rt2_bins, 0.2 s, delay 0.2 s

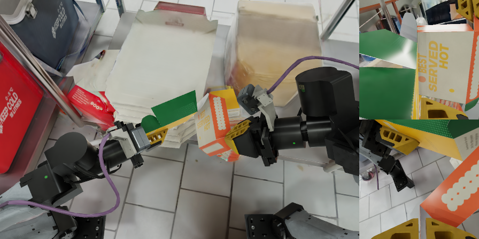R 149 -119 403, 12 84 -53, 83 -38 -42, 1. L 184 21 370, 46 -89 -1, -86 -44 -27, 2. Camera -34 -18 875, 43 0 -90, -1 -100 0

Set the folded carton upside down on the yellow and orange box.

0 128 128 128 128 128 128 255 128 128 128 128 128 128 255
